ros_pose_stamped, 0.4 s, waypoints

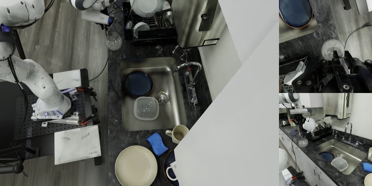R 375 279 286, 3 6 -100, -90 43 -1, 19. Camera 394 -605 1152, 10 44 -89, 98 -20 1
pose: {position: {x: 0.3747, y: 0.2788, z: 0.2861}, orientation: {x: -0.534, y: 0.845, z: 0.015, w: 0.029}}
gripper: {position: 0.0186}

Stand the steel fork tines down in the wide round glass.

pose: {position: {x: 0.3815, y: 0.2931, z: 0.2162}, orientation: {x: -0.533, y: 0.845, z: 0.028, w: 0.045}}
gripper: {position: 0.0000}
